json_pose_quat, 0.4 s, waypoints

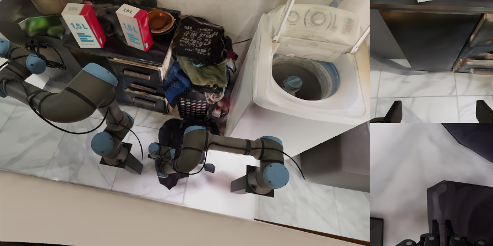R 103 279 130, -1 6 -100, 11 -99 -6, 9. L 374 826 866, 48 -1 -88, -2 -100 1, 88. Camera -210 -33 1681, 41 8 -91, 18 -98 0
{"right": {"position": [0.103, 0.279, 0.130], "rotation": [0.031, -0.998, -0.053, 0.003], "gripper": 0.009}, "left": {"position": [0.374, 0.826, 0.866], "rotation": [0.004, 0.969, -0.007, 0.247], "gripper": 0.088}}

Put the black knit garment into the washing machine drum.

{"right": {"position": [0.104, 0.280, 0.134], "rotation": [0.034, -0.998, -0.053, 0.003], "gripper": 0.000}}
